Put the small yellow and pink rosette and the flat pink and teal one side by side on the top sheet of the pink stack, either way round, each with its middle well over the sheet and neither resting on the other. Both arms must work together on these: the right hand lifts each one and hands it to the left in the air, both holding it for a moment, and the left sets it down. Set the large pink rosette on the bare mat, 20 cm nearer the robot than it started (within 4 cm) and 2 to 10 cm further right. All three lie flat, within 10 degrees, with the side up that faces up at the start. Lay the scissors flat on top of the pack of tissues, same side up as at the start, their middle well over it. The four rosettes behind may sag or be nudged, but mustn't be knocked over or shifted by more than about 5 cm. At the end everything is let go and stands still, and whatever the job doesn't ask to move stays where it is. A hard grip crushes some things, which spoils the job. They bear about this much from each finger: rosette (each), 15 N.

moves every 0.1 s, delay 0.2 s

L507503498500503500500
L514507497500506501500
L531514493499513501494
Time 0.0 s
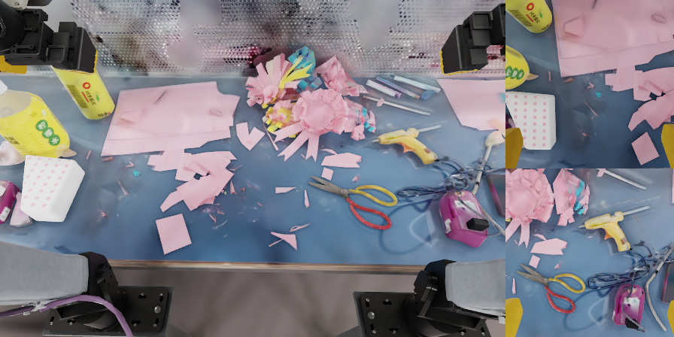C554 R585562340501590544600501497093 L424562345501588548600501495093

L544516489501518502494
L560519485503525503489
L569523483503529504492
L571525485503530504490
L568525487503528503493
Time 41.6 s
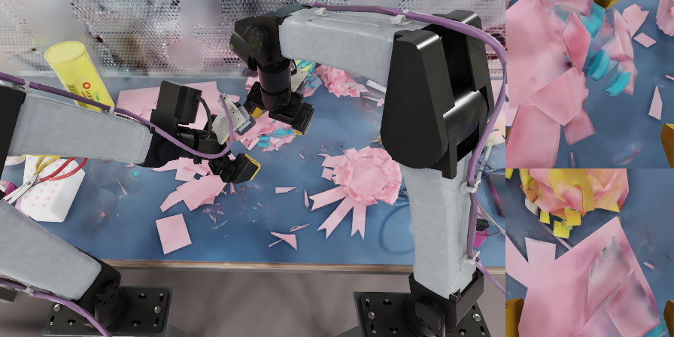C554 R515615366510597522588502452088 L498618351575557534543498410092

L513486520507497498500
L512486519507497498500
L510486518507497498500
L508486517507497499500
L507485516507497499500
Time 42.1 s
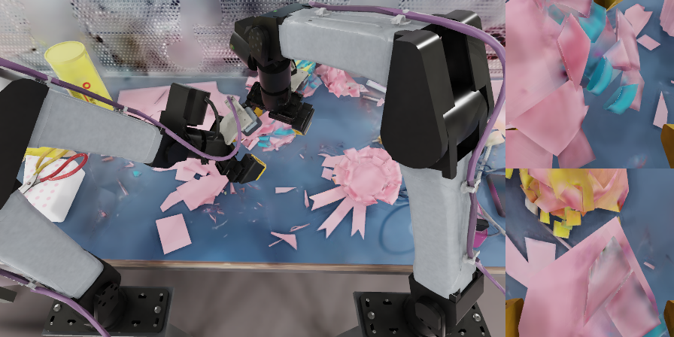C554 R515615366510597522588502452088 L500619353575557534543498410092

L506485516506497499500
L505485515506497499500
L505485515506498499500
L505486514506498499500
L504488512505498499500
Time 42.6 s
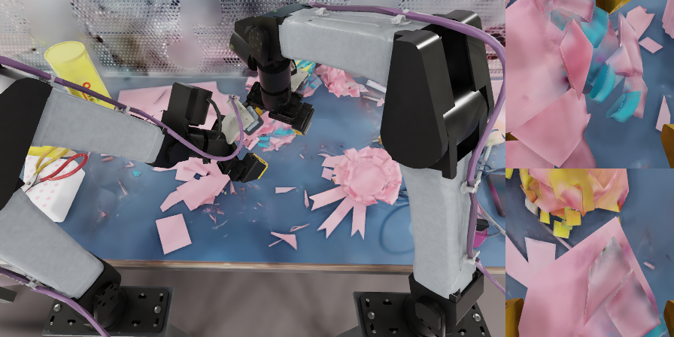C554 R515615366510597522588502452088 L501618354574556536544499410092

L503494507503499499500
L501498503
hold
hold
hold
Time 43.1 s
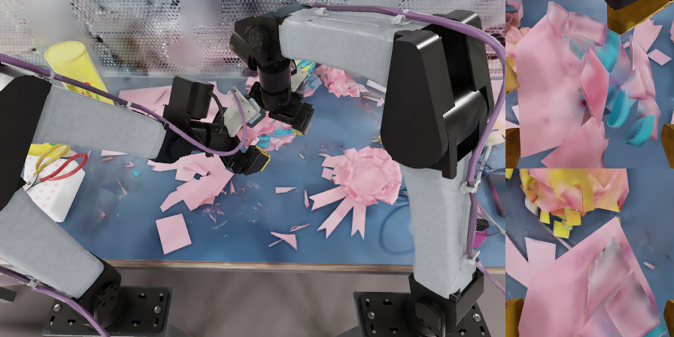C554 R515615366510597522588502452088 L502616357574554539545502411092

L500497500
L501496500
L501494499
L501493499
L500495497
L499497497
L498498496
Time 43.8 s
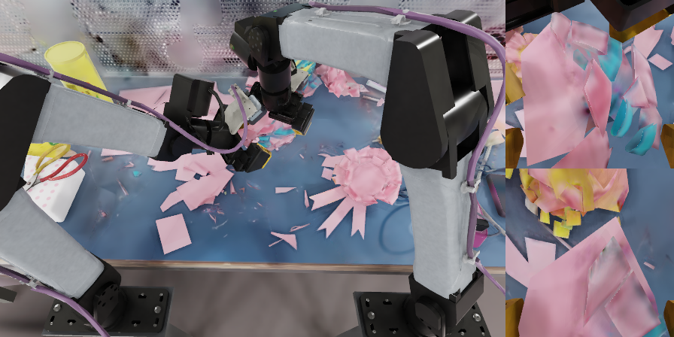C554 R515615366510597523588502452088 L503614358575553540545503411092

L498498496
L498498496
L498498496
L498498497
L499496498
L499495499
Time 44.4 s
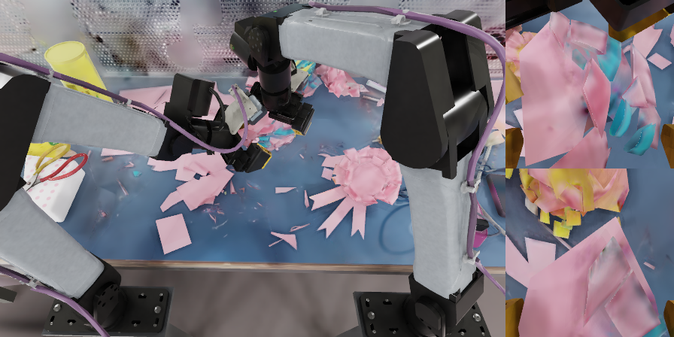C554 R515615366510597522588502452088 L503615357574554539545502411092

L500496499
L500498500
hold
hold
hold
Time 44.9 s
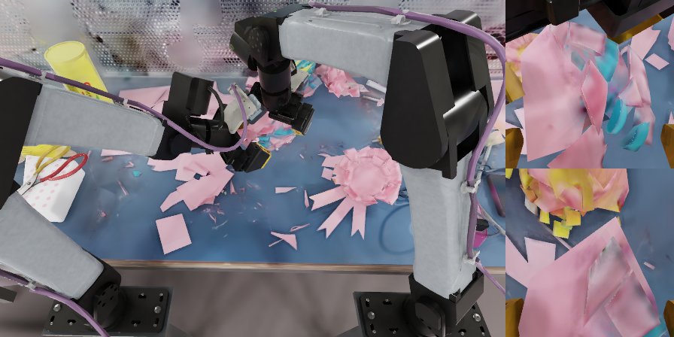C554 R515615366510597522588502452088 L502613357575554539545502411092

L500500500500500500495
L500500500500500500495
L500500500500500500495
L500500500500500500495
L500500500500500500495
L500500500500500500495
L500500500500500500495
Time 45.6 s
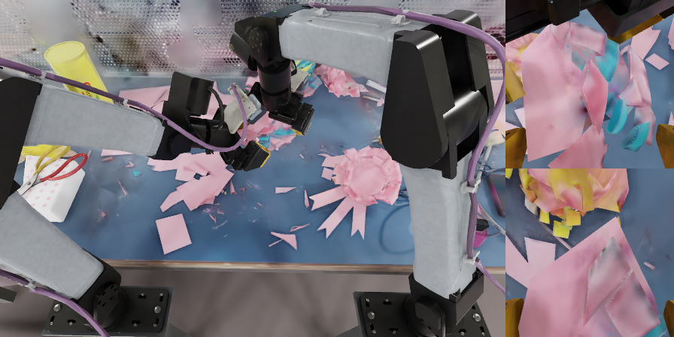C554 R515615366510597522588502452088 L502613357574554539545502411085

L500500500500500500495
L500500500500500500508
hold
hold
hold
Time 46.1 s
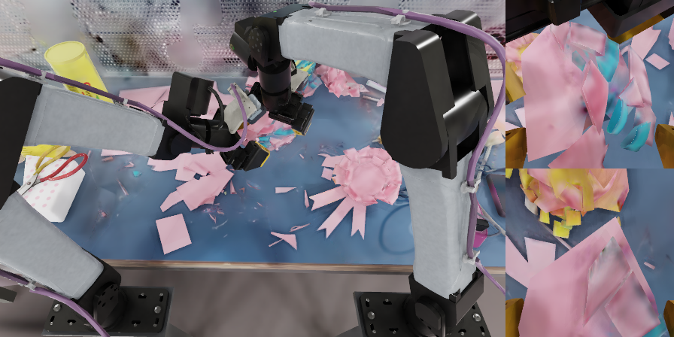C554 R515615366510597522588502452088 L502613357574554539545502411084

hold
R500500500500500500514
R500500500500500500506
hold
hold
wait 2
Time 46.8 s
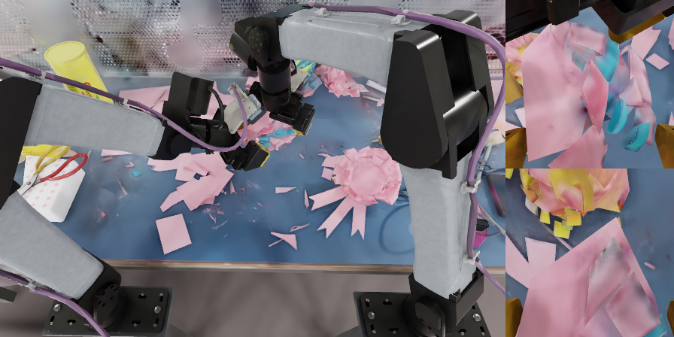C554 R515615366510597523588502452093 L502613357574554539545502411084

R500498501 L497500498
R501497501 L494500497
R501492503 L487501495
R502488504 L480502493500499500500
R502483506 L464504496499492500500
R505480506501499499500 L450508501499486500500
R509486505503495497500 L437512514498476501500
R515493503505492494500 L429514527497468501500
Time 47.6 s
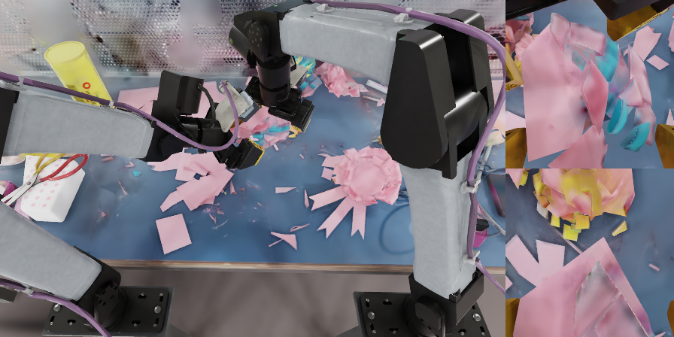C554 R513611369506596527588507452093 L496610356573552544550503413084

R518500504512488492495 L422508540498460500500
R518501509519485492495 L417503547500455499500
R512496520527482494495 L417504546501453499500
R505491528531481496495 L416506545500452499500
R500489532532481497495 L417508544500453499500
